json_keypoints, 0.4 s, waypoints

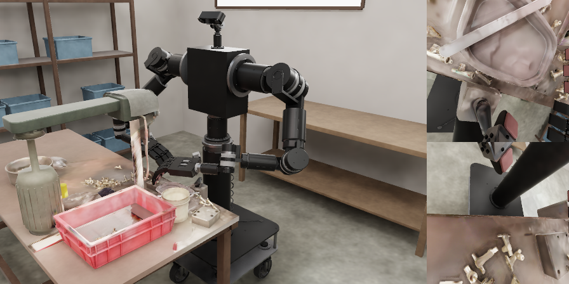R 280 -232 73, -85 49 -18, 51 69 -52, 117, tips -37 84 168, 65 209 226, 63 236 200, 60 255 168. L 357 65 86, -63 -75 -21, -71 46 53, 117, tips -31 -93 164, 52 -217 211, 47 -243 185, 46 -261 153. Base. Camera 1498 1410 924, -67 -66 -34, -70 71 0
{"right": {"points": [382.1, -291.2, 94.3, 245.2, -279.3, 108.5, 314.6, -184.8, 37.6], "thumb": [-37.1, 84.0, 167.7], "index": [64.5, 208.9, 225.8], "middle": [63.3, 235.5, 200.1], "ring": [60.2, 254.7, 168.1]}, "left": {"points": [433.0, 154.8, 110.5, 308.2, 96.6, 122.1, 405.6, 34.2, 49.0], "thumb": [-31.0, -92.6, 163.8], "index": [52.0, -216.8, 211.0], "middle": [47.4, -242.5, 185.1], "ring": [46.0, -260.6, 152.8]}, "base": [0.0, 0.0, 0.000]}

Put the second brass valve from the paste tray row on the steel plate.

{"right": {"points": [381.2, -286.6, 94.3, 244.3, -274.6, 108.4, 313.8, -180.2, 37.6], "thumb": [-37.4, 84.3, 166.9], "index": [64.1, 208.8, 225.8], "middle": [63.1, 235.5, 200.0], "ring": [59.6, 254.5, 168.0]}, "left": {"points": [422.9, 164.2, 114.0, 295.0, 113.6, 125.8, 388.4, 44.6, 54.2], "thumb": [-30.9, -92.6, 163.9], "index": [52.4, -216.9, 211.0], "middle": [47.5, -242.6, 185.1]}}
